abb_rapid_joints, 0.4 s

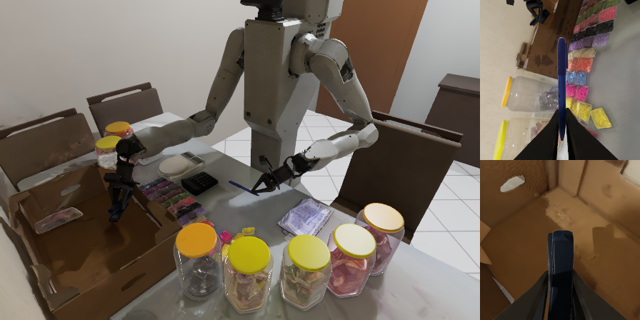R joints -28 -10 12 74 18 -42 45, 776 -125 157, 59 44 -68, 64 -77 5, 27. L joints -35 20 4 -130 -45 -5 33, 402 198 173, 80 -45 -40, -54 -24 -81, 9. Camera 1000 658 828, -62 -55 -57, -67 75 0
T_ROB_R: MoveAbsJ [-27.7,-9.7,11.8,74.2,17.6,-42.4,44.8], vmax, fine, tool0;
T_ROB_R: g_MoveTo 27.2;
T_ROB_L: MoveAbsJ [-35.0,20.4,4.0,-129.7,-45.5,-4.6,32.5], vmax, fine, tool0;
T_ROB_L: g_MoveTo 9.0;

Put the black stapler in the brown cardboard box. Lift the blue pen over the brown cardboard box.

T_ROB_R: MoveAbsJ [-39.8,-1.5,11.1,46.0,18.5,-39.3,34.7], vmax, fine, tool0;
T_ROB_R: g_MoveTo 12.2;
T_ROB_L: MoveAbsJ [-23.2,27.3,-2.2,-125.0,-51.7,-14.8,31.3], vmax, fine, tool0;
T_ROB_L: g_MoveTo 0.0;
